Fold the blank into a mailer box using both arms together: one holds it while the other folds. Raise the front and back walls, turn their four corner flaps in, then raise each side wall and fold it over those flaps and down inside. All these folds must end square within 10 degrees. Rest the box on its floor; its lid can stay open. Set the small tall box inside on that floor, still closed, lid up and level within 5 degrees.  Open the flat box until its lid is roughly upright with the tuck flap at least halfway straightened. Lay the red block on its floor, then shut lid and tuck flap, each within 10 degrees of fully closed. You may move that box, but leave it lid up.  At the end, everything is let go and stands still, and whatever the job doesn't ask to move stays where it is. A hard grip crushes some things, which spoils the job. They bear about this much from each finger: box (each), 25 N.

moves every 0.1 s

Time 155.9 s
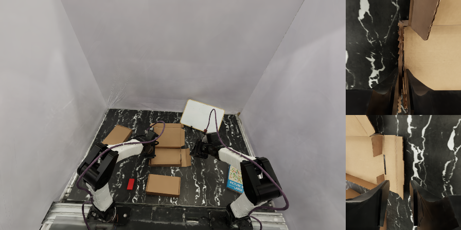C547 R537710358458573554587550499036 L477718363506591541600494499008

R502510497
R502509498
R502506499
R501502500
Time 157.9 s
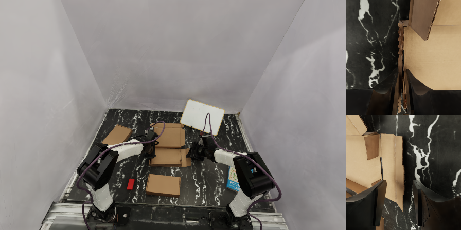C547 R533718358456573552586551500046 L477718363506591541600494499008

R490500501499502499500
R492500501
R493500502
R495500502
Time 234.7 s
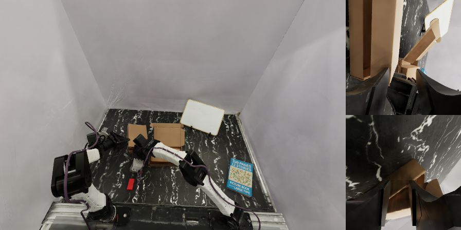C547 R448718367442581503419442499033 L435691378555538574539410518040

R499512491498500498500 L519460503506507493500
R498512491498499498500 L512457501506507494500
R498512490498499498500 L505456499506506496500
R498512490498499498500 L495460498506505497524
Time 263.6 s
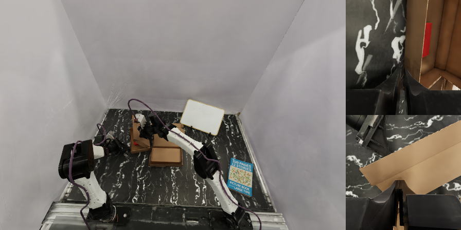C547 R453691376413544524525496597003 L431715379546558567563425520003

R477550495495504490500 L467485497496502505500
R480551496496504491500 L468477503496503509500
R488543497496504492500 L482479503497505508500
R492539498497504493500 L491478502497505510500
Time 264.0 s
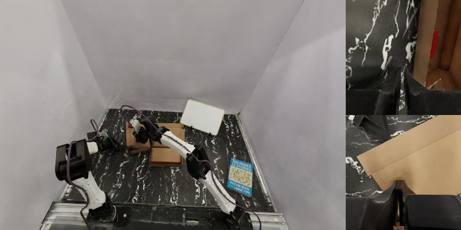C547 R447702374416550523525498597003 L423713380544563564568430523003

R493533500498503494500 L493478501496504511500
R492530501499503495500 L492474505497503512500
R493527501499503496500 L494475508500503511500
R495529499498502495500 L497478507501503509500
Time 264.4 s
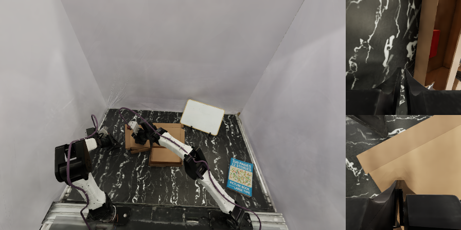C547 R445705375417551524526497596003 L421710381540568561573436524003

R497528498498502496500 L499481504500502507500
R497526499498502496500 L498480506501502506500
R498527499498502496500 L498478509502502507500
R497527499498502496500 L498478509503502506500
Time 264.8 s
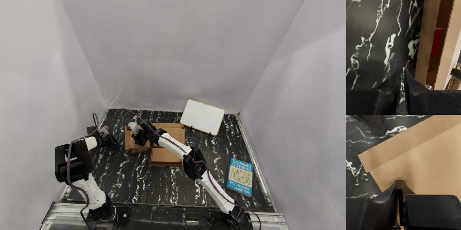C547 R445708375418553523526498597003 L421710381538572558576440524003

R497529499499502496500 L499479508503502505500
R497527499499502497500 L499480508504501504500
R498523499499502497500 L499480508504501504500
R498522499499502497500 L500480508505501504500
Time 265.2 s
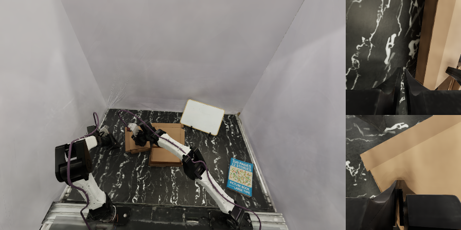C547 R445710375419553523526498597003 L421710381537573557577441525003

R498522499499502497500 L500480508505501503500
R498522499499502497500 L500481508505501503500
R498522499499502497500 L499488506503501502500
R498522499499502497500 L499496502
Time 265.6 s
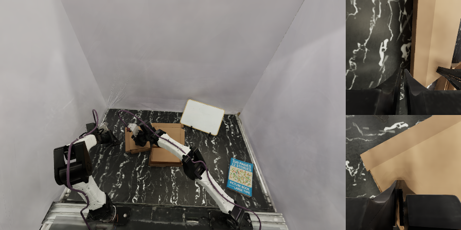C547 R445712374419554523526498596003 L421704383536571561579443521003

R498520499 L501503499
R499512500 L501504498
R500507500 L501504499
R500506500 L500503499
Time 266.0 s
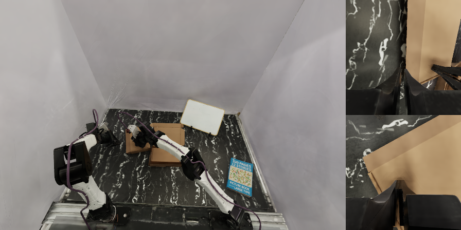C547 R444714375420555524528498596003 L421704383536571560579443521003

R501506499 L500503499
R501506499 L500503499
R503506498 L500503499
R503506498 L500503499
R503506498 L500503499
R503506498 L500503499
R503506498 L500503499
R503506498 L500503499
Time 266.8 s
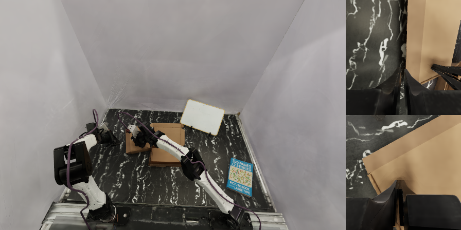C547 R444714375420554525528497596003 L421704383536572560579443521003

R502506498 L500503499
R503506498 L500502500
R503506498
R503505498
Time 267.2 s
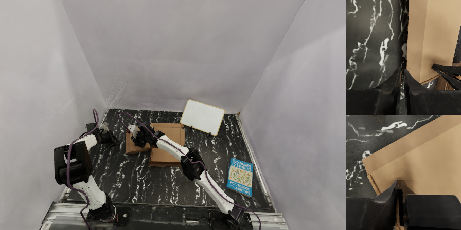C547 R443714375419554525528497596002 L421705383536572560579443521003

R503505498
R503505498
R503506498 L504500502501499500500
R504506498 L507500504
R504508497 L516502506
R505509497 L524505507
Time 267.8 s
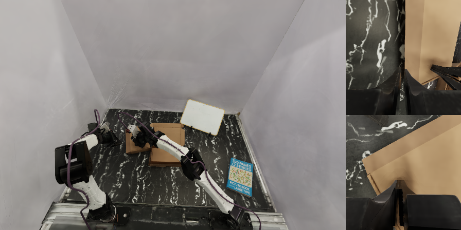C547 R443714375419553525528497596002 L423705384536572560580443519003

R505510497 L525510506501499499500
R505510497 L522512506
R505510497498500498500 L513515506502498496500
R505510497498500497500 L508517506502499494500
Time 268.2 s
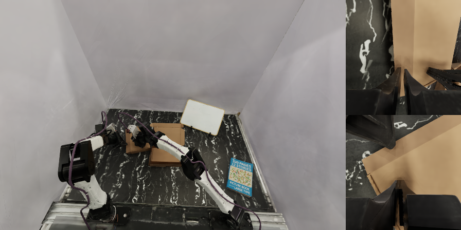C547 R443714375419553525528497596002 L430710384538571559580442518003

R505510497498500497500 L505513505502499494500
R505510497497500497500 L507509504503500492500
R505510497497500497500 L508504504503500490500
R505510497498500497500 L508503504503501490500
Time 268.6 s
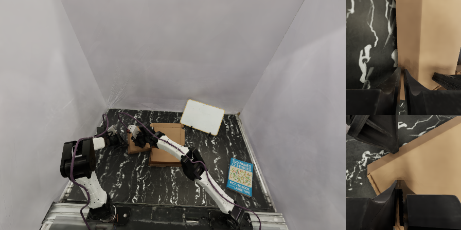C547 R443714375419553525528497596002 L431714385541569559577439517003

R505510497498500497500 L510502503503500490500
R505510497497500497500 L511500502502500490500
R505510497497500497500 L512499502502500490500
R505510497498500497500 L510499502502500491500
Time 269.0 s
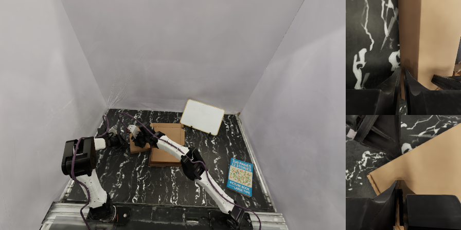C547 R443714375419553525528497596002 L433715385545566560574435516003

R505510497498500497500 L511499501501500491500
R505510497497500497500 L509498500501500493500
R505510497497500497500 L508497500501500494500
R505510497498500497500 L507497499501500495500
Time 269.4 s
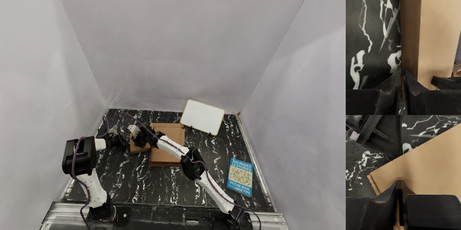C547 R443714375419553525528496596002 L434716386547565561573433516003

R505510497498500497500 L507497499501500495500
R505510497497500497500 L507497499500500495500
R505510497497500497500 L507497499500500495500
R505510497497500497500 L507497499500500495500
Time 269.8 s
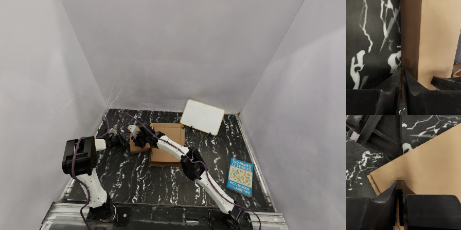C547 R443714375419553525528496596002 L434716386546564561572432516002

R505510497497500497500 L507497499500501495500
R505510497497500497500 L507496499500502496500
R505510497497500497500 L507497499500502497500
R505510497497500497500 L506497499500502497500
R505510497498500497500 L506497499501502497500
R505510497497500497500 L506497499501502497500
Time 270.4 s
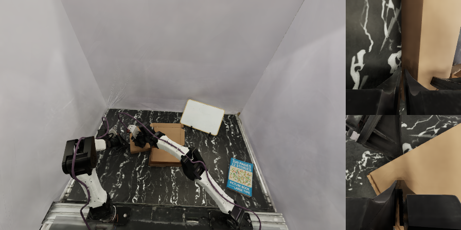C547 R443714375419553525528496596002 L433716386546564562571431518002

R505510497497500497500 L506497499501502497500
R505510497497500497500 L505497499500502498500
R505510497498500497500 L505497499500502498500
R505510497498500497500 L505497499
R505510497497500497500 L505497499
R505510497497500497500 L505497499
R505510497497500497500 L505498499
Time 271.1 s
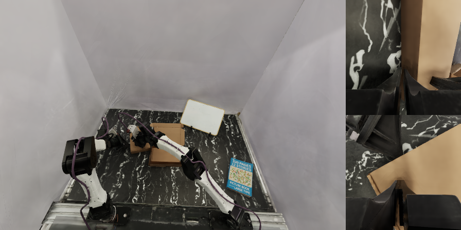C547 R443714375419553526528496596002 L434715386547563562570431517001

R505510497497500497500 L504498499
R505510497497500497500 L504498499
R505510497497500497500 L503498499
R505510497497500497500 L502499499
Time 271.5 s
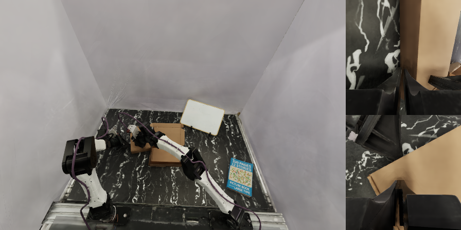C547 R444714375419553526528496596002 L434715385549562561569430516001

R505510496497500497500
R505510496497500497500
R505510497497500497500
R505510497497500497500
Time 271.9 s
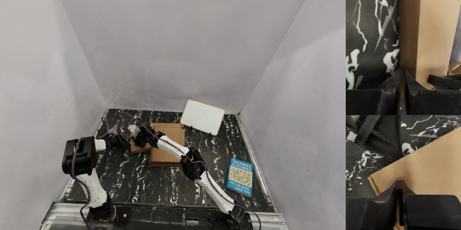C547 R444714375419553526528496596002 L435715385549562561569429516001

R504510496497500497500
R505510496497500497500 L495500497
R505510496497500497500 L491499493498501501500
R505510496497500497500 L481495488497500503500
R506510495496500496500 L471490484496499506500
R505505496496500496500 L469481479496498513540
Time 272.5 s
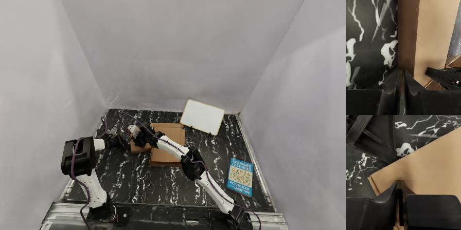C547 R444714375419553526528496596002 L435713382554563556567428517007

R504501496496500496500 L464475478498496522540
R499487499498499498500 L466469477498495530540
R495475502499499501500 L467470476498494537520
R496458502501499505500 L467477473495493541515
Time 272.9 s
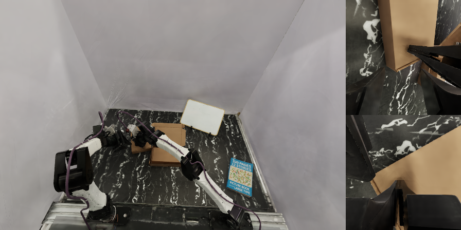C547 R444714375421556524528499596002 L437699374548568556575436513056

R496441502503498510500 L464482472493491543506
R508430498504497511540 L461484474493490543500
R520419494504495511540 L459482478494489542500
R516420498506496512540 L456489488497489535500
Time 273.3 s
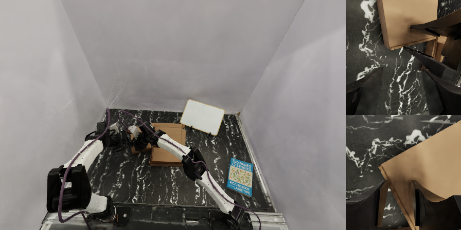C547 R449713369423561518526504596043 L441691366532578553589455512059

R503421508510497514520 L453497495498489528500
R492426517512498516515 L451505500498489523500
R504430512511496514506 L454504503499490522500
R517428507511494513500 L456499505501490522500
